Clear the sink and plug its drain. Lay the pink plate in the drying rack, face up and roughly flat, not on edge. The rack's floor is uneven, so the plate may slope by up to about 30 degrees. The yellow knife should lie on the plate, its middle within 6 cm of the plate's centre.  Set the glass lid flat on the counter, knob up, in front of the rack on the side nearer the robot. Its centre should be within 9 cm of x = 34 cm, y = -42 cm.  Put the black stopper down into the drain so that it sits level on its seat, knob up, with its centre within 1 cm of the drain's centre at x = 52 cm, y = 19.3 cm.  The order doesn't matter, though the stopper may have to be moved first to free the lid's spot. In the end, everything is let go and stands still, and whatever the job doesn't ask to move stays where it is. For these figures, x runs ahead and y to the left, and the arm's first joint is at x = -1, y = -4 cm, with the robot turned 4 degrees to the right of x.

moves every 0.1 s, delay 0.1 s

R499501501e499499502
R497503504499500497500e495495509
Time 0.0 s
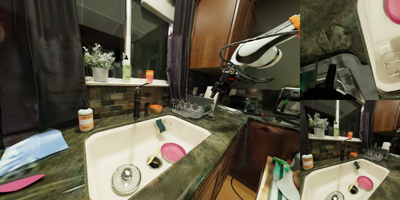C512 R612528403481596521407489464088e660437279

R493508509498501494500e490490520
R488513516498501489500e482484534
R480518523498501485500e474480549
R471524530498501482500e465478563
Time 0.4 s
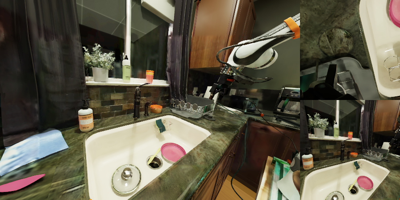C512 R611530404486597520407494464088e658435283

R461533534497500481500e455478576
R450542535498499480500e446483586
R439553534498497480500e438490593
R428563530499495481500e431500597
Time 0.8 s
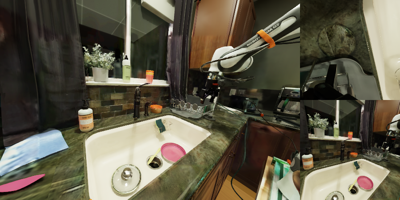C512 R600539410504598518408511462088e648430300

R418573523500494482500e426511597
R411583514500493485500e423523595
R406591502500492488500e423534590
R405597490500492491500e424544582
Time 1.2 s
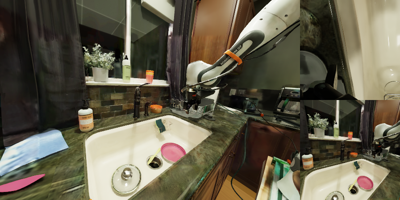C512 R577559412521596519415527455088e629431324

R408599479499493494500e426553572
R412599468499493497500e431558562
R420594461498494499500e437561552
R429587457498495501500e445561542
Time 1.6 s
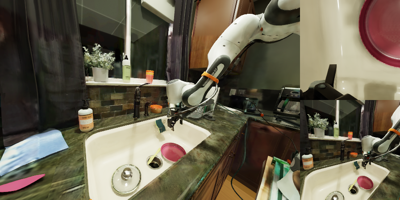C512 R554584404526595520421532448088e610442342

R439577457497497502500e454557533
R449564462498498503500e463551525
R460549470498499503500e472541519
R472532482e482529512
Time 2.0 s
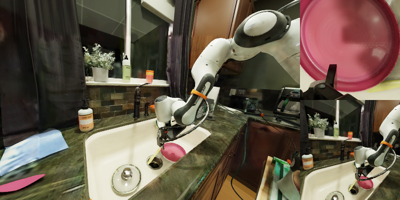C512 R537609388525595517424530442088e596458352

R482517494e490517508
R489506502
R492500505
R494498504
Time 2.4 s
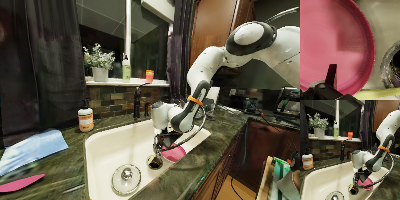C512 R531617382523596516424528441088e591465355

R495498503
R497499502
hold
hold
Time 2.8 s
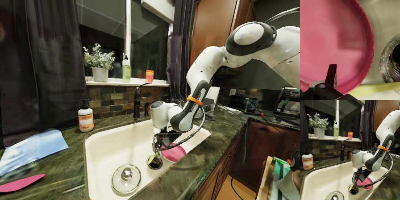C512 R530617383523596517424528442088e591465355

hold
hold
R502507501500500499460
R503512502500500498460
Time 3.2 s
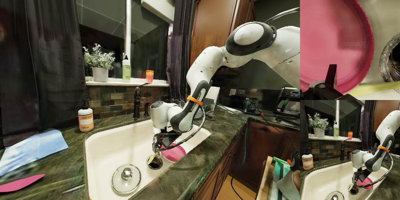C512 R529617383522596517423528442088e591465355

R503517503501500498460
R504520504501500498460
R505521505501500498463
R505520506501500498472
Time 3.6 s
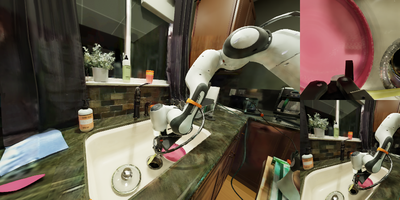C512 R530621383524596517424529442053e590468356

R503514506501500498482
R502512506501500499491
R501511506
R502511506
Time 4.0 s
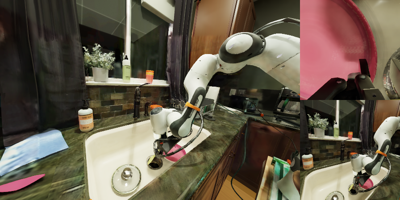C512 R532626384525595516424530442030e588472358

R501508505
R501508504
R501508504
R501509504
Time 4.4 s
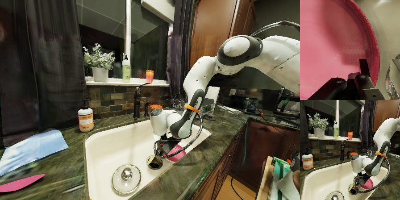C512 R532628384525595516424530442030e588474359

R502509504
R501507504
R500504503
R499502503
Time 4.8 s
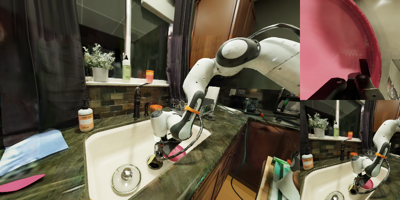C512 R533631385525595516424530442030e587475359

R499501503
R500500503
R500500502
hold
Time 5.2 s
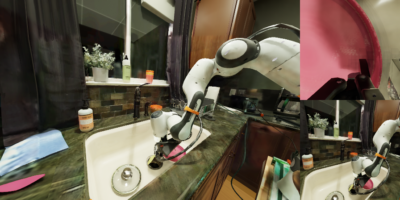C512 R533631385525595517424530442030e587475359

hold
hold
hold
hold
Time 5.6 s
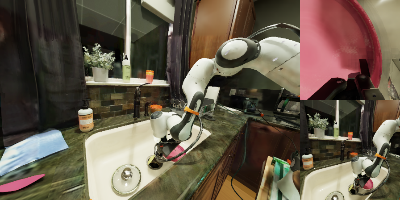C512 R533631385525595518424531442030e586475358

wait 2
R501499500500500500471
R501499500500500500471
R501499500500500500474
R501499500500500500484
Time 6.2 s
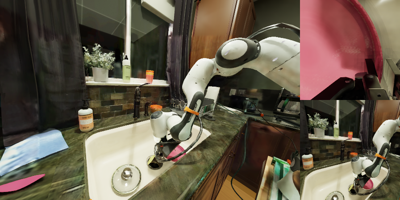C512 R533631385525595518424531442012e586475358

R501499500500500500493
hold
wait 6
R501484499
R502468499
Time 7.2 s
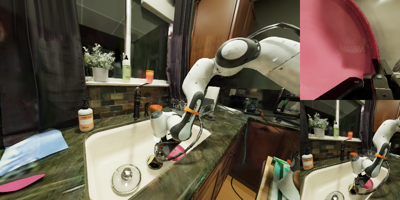C512 R533631386525595518424531443004e586475358

R511449500500499500497
R521434501499497499497
R532426502499496499497
R540422502499495498497
